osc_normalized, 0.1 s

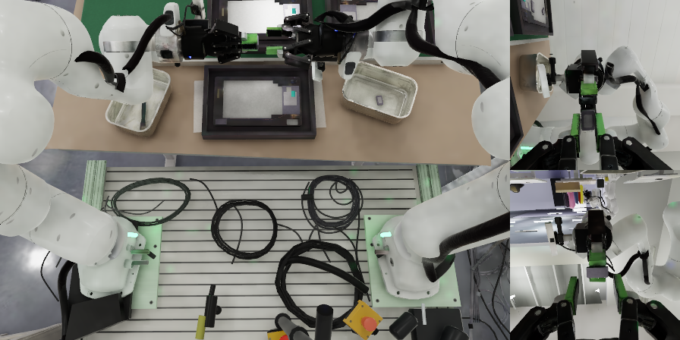R 420 -27 207, 0 100 0, -100 0 0, 39. L 417 15 204, 1 -100 0, 1 0 100, 16. Camera -144 10 973, 31 0 -95, 0 -100 0

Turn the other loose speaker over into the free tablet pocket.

[0.000, 0.016, 0.001, 0.000, 0.000, 0.000, 0.04, 0.000, 0.000, 0.000, 0.000, 0.000, 0.000, 1.00]
